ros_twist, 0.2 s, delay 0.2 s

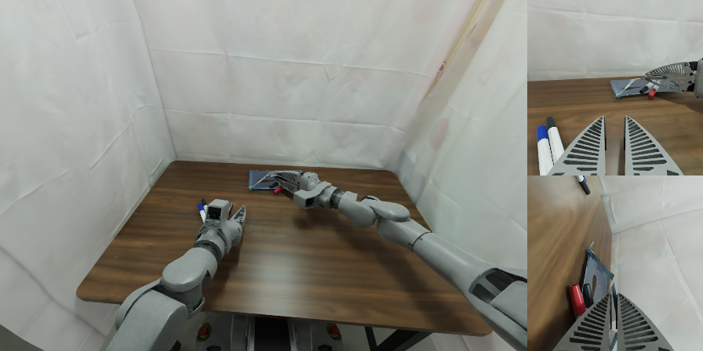R 527 -38 58, 71 69 -17, 25 -1 97, 8. L 365 108 50, 91 -16 -39, -18 -98 -1, 31. Base. Camera -112 24 567, 78 -1 -62, -1 -100 0

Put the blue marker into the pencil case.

right_twist: {linear: {x: 0.000, y: 0.000, z: 0.000}, angular: {x: 0.00, y: 0.00, z: 0.00}}
right_gripper: {position: 0.002}
left_twist: {linear: {x: -0.081, y: 0.092, z: -0.001}, angular: {x: -0.05, y: -0.09, z: 0.49}}
left_gripper: {position: 0.032}
cmd_vel: {linear: {x: 0.000, y: 0.000}, angular: {z: 0.00}}
